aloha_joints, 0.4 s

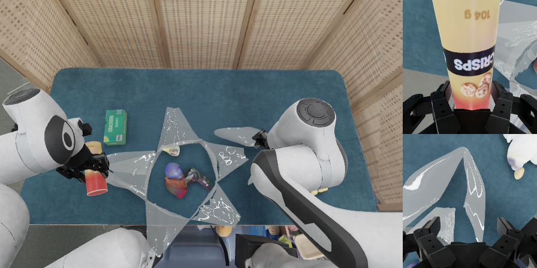R joints 19 -26 -10 -163 -8 137 17, 342 -192 189, 0 -2 -100, -72 -70 1, 85. L joints 36 -26 -12 -162 -3 116 -36, 229 359 183, -33 -12 -94, 32 -95 0, 58. Camera 139 16 881, 35 2 -94, 8 -100 1
[0.621, -0.460, -0.213, -2.832, -0.060, 2.017, -0.635, 0.68, 0.336, -0.450, -0.172, -2.847, -0.143, 2.398, 0.295, 1.00]

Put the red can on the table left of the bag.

[0.779, -0.338, -0.101, -2.722, 0.036, 2.016, -0.615, 0.23, 0.508, -0.363, -0.117, -2.783, -0.065, 2.421, 0.178, 1.00]
